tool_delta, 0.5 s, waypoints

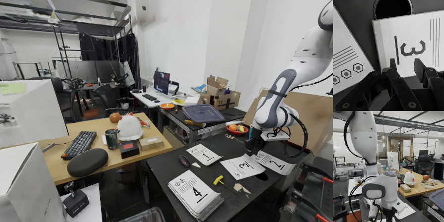R 514 523 656, -6 100 -2, -99 -6 -15, 35. Camera 615, 0 36 93, 100 0 0

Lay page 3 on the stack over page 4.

R495461498497499484501
